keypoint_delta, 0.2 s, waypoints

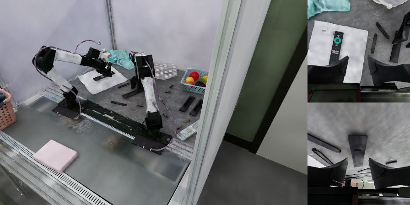R -131 874 1213, 0 100 -2, 58 -2 -82, 70. L -343 797 1307, 52 62 59, 76 0 -65, 69. Camera 902, 0 64 77, 100 0 0

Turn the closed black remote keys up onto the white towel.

R502506497498498509503501502 L500500500503500497497500503
